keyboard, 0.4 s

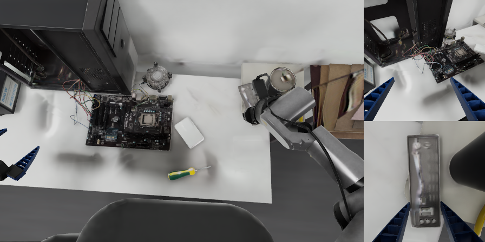R 269 849 244, 2 96 27, 96 -10 26, 53. L -434 642 109, 36 58 73, 89 2 -45, 101. Camera 886, 0 97 25, 100 0 0

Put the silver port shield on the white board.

R> d1 f4 z13
